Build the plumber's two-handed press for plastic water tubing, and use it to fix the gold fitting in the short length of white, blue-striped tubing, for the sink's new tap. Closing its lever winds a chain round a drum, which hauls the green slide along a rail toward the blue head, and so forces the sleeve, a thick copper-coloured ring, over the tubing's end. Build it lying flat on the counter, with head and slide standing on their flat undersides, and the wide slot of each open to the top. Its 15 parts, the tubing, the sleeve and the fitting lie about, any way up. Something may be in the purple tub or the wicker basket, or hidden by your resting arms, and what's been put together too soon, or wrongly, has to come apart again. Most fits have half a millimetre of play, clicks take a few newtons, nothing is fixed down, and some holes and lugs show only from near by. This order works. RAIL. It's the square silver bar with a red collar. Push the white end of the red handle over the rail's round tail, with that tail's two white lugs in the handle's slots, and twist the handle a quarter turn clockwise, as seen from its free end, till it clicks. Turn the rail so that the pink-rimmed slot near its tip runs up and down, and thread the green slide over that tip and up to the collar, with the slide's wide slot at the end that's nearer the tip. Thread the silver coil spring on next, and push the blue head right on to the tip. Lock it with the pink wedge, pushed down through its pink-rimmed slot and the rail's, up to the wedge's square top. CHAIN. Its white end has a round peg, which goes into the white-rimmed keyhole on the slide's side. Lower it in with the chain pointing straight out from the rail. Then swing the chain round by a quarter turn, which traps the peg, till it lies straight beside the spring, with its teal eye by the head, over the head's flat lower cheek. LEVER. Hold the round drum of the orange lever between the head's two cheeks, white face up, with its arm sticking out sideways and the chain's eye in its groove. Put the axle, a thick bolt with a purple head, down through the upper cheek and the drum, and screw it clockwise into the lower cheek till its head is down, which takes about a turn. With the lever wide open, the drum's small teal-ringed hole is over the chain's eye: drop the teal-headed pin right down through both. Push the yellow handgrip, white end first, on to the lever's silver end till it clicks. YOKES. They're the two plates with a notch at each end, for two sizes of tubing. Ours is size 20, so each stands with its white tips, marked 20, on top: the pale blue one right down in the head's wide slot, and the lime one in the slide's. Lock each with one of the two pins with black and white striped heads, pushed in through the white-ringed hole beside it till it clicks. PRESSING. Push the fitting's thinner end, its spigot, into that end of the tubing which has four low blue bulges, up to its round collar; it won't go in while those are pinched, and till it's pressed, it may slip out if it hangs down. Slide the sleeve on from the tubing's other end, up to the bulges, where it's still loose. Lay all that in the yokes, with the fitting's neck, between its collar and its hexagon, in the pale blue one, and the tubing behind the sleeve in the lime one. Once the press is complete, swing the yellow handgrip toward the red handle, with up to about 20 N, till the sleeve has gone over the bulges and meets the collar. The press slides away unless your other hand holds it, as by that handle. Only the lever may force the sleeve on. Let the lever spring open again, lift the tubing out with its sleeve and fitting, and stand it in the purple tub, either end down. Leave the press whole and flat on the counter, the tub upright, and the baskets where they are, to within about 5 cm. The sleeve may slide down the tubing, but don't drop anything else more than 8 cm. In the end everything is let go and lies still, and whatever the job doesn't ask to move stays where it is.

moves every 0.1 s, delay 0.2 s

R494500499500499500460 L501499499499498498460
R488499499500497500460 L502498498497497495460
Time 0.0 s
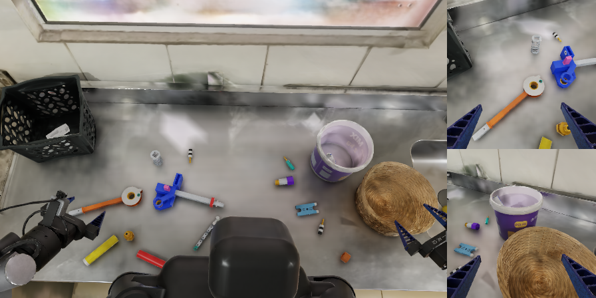C566 R639745309456528585588497547104e621705208 L407749314532560574592500460103e405704201

R476500497500494500470 L504497497495494491460
R466501496501492501490 L504498496492492489473
R452504494501489501500 L506499494489489485485
R443508492500487501500 L508499493487486481495
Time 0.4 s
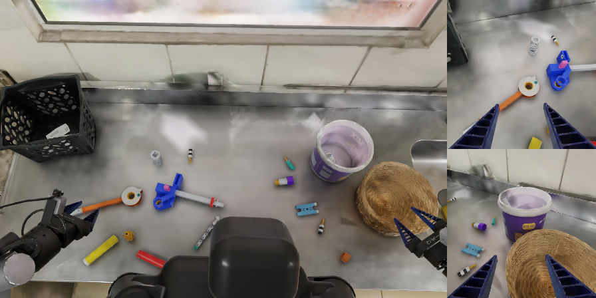C566 R630745309449527582585498553061e620705206 L408748313533561572594485469049e405701202

R438513489500486502500 L509503492485484480500
R436516488500486502500 L509505491484483480500
R436520487500486502500 L509507491484483480500
R436522486500486502500 L509508492484483480500
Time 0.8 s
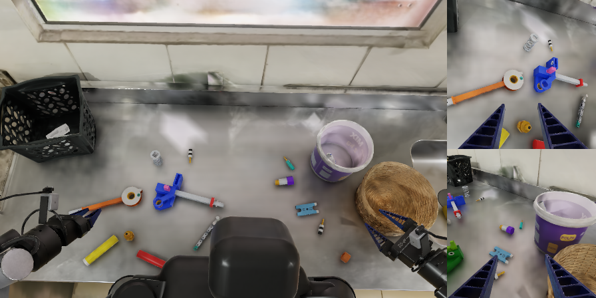C566 R606749306434526571573499568061e618707204 L412748310536566566589454497044e404693203

R437524485500486502500 L508510492483482481500
R438525484501486502500 L507511492482481482500
R442526484500488502500 L508513492482481483500
R445526484500489502500 L509514492482481484500
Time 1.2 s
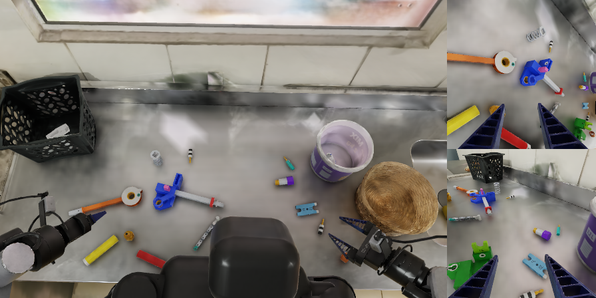C566 R580760300421524556558499582061e617710204 L416752307539571559568435534044e404684207

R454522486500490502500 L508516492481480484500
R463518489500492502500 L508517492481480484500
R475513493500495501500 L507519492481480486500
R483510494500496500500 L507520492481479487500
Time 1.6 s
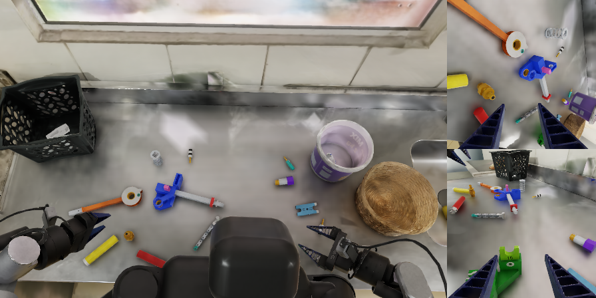C566 R562769295414523545546500589061e618715206 L419758304540577550537437568044e403676213

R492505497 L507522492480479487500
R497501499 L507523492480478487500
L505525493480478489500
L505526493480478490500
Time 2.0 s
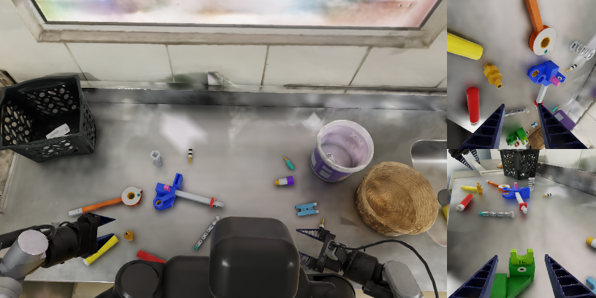C566 R558772294412523542544500590061e618717207 L422767301541582540500457590044e401670223

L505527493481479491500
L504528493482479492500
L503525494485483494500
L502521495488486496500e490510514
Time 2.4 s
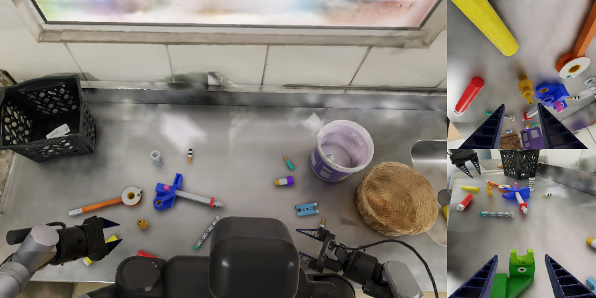C566 R558771294412523542543500590061e618717207 L424778298541586529466485593044e397669233

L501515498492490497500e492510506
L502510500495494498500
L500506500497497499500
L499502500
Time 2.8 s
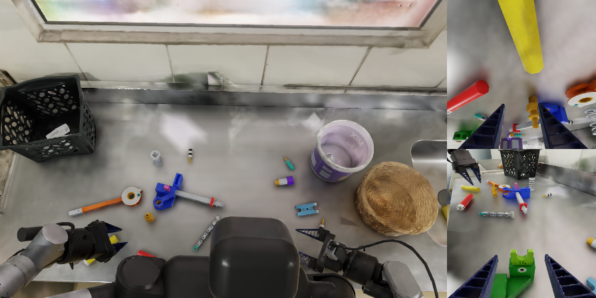C566 R557771294412523542543500590061e618717207 L425784297541588523451500587044e394671238

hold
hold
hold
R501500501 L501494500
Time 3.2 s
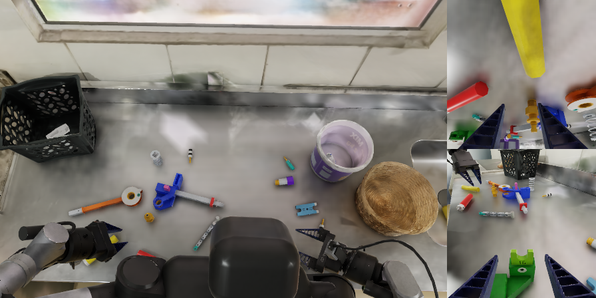C566 R557771294412523542543500590061e618717207 L425785297541588523451500587044e394671239

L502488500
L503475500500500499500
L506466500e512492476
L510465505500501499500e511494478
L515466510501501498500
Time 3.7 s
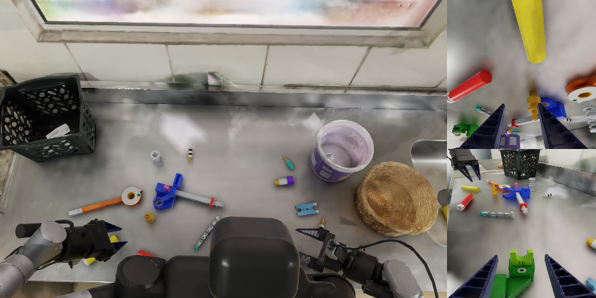C566 R557771294412523542543500590061e619717207 L426776296542588522450502587044e397668235

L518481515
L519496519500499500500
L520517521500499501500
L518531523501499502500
